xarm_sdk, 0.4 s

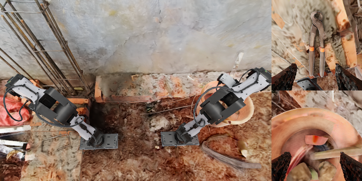R 201 -453 161, 31 22 -92, 69 -72 6, 85. L 168 489 118, -3 -6 -100, 88 -48 0, 66. Camera -177 32 948, 46 -2 -89, -4 -100 0
right.set_servo_cartesian([200.5, -452.7, 161.2, 176.4, -22.1, 45.3])
right.set_gripper_position(771)
left.set_servo_cartesian([168.3, 489.4, 117.6, 180.0, 4.2, 61.5])
left.set_gripper_position(593)

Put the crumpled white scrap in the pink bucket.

right.set_servo_cartesian([196.5, -451.4, 166.2, 177.2, -22.3, 45.6])
right.set_gripper_position(776)
left.set_servo_cartesian([168.2, 489.4, 117.8, 180.0, 4.2, 61.5])
left.set_gripper_position(597)
